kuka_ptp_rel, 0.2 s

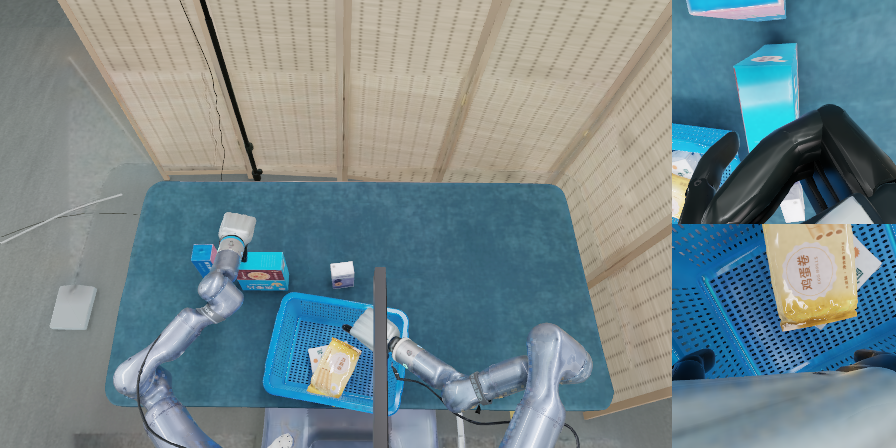R joints 67 -70 6 -125 -38 50 -59, 320 -27 141, -14 15 -98, 57 82 4, 106, tips -12 68 138, -18 161 138, -24 80 86, -35 82 68, -53 81 63. L joints -43 -82 -76 -85 -33 56 140, 543 293 210, -9 -9 -99, 100 -4 -9, 69, tips 4 81 131, 19 139 143, 23 76 89, 35 81 71, 51 82 61. Camera 58 25 1273, 47 3 -88, 4 -100 -1

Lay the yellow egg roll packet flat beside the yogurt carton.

R: PTP_REL {A1 3.57, A2 -3.03, A3 -0.01, A4 0.88, A5 3.04, A6 0.26, A7 -1.46}
R: GRIP(106.0)
L: GRIP(75.8)
